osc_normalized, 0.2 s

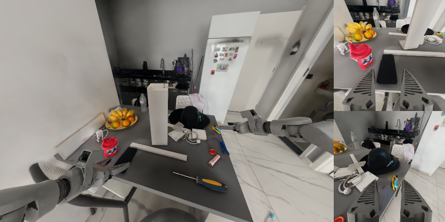R 601 -395 114, 79 28 -54, 37 -93 6, 90. L 356 274 57, 75 -17 -64, -22 -97 0, 99. Base. Camera 39 26 524, 89 -1 -46, 0 -100 0

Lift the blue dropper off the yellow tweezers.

[0.153, -0.080, -0.137, 0.035, 0.067, -0.123, -0.51, 0.000, 0.000, 0.000, 0.000, 0.000, 0.000, -0.68, 0.000, 0.000, 0.000]
